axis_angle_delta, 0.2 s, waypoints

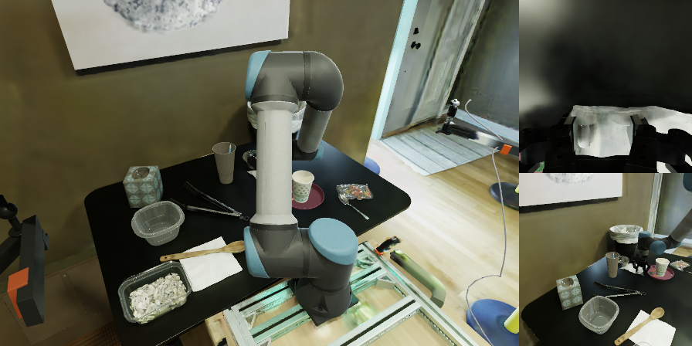R 556 -147 24, 0 0 -100, 99 12 0, 39. Camera -355 387 852, 72 -39 -58, -47 -88 1

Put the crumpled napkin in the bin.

position: 2.2 -0.1 5.0; rotation: 0.28 0.80 0.52 0.2; gripper: 0.0
